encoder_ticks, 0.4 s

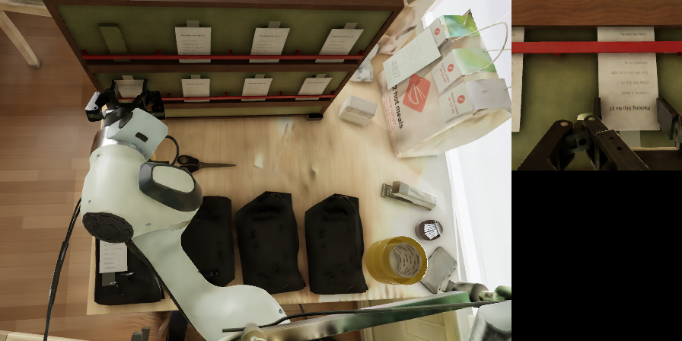R joints 32 100 77 -97 -156 149 65, 801 103 206, 87 20 -46, -23 97 0, 56. Camera 469 -108 899, 28 -9 -96, 14 -98 13
2416,3180,2923,949,276,3738,2788,56

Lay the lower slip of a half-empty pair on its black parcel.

2375,3181,2940,891,226,3728,2813,43
